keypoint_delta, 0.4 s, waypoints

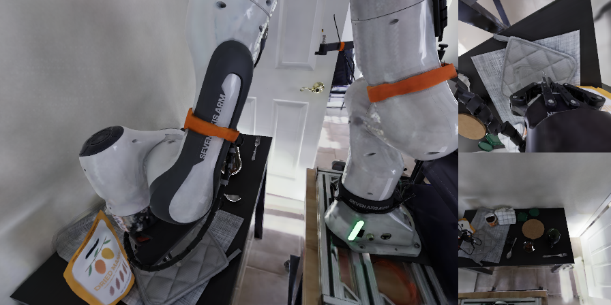R -169 497 312, 8 99 7, -64 11 -76, 6. Camera 547, -2 54 84, 100 3 0

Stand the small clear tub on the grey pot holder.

R491507495495500500503499509
